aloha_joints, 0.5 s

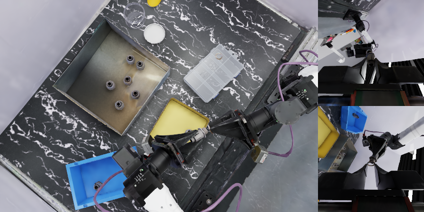R joints 73 62 42 7 10 -110, 170 42 287, 44 86 -24, -25 37 89, 26. L joints -11 87 75 -78 68 -61, 204 96 291, -17 -92 -36, 82 -34 46, 28. Camera 274 166 1027, 8 -11 -99, -80 -59 0
[-0.185, 1.513, 1.307, -1.355, 1.188, -1.067, 0.30, 1.276, 1.078, 0.727, 0.114, 0.178, -1.926, 0.28]

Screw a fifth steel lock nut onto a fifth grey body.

[-0.185, 1.513, 1.307, -1.355, 1.190, -1.067, 0.00, 1.276, 1.065, 0.731, 0.122, 0.187, -1.926, 0.00]
